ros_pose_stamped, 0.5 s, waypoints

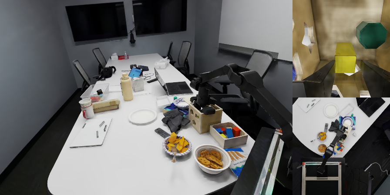R 449 -225 85, 6 3 -100, -84 55 -3, 34. Camera 83 550 602, 67 -62 -41, -71 -70 -10
pose: {position: {x: 0.4492, y: -0.2252, z: 0.0854}, orientation: {x: -0.476, y: 0.879, z: 0.001, w: 0.034}}
gripper: {position: 0.0338}

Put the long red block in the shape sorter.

pose: {position: {x: 0.4484, y: -0.2249, z: 0.0970}, orientation: {x: -0.476, y: 0.879, z: -0.001, w: 0.036}}
gripper: {position: 0.0374}
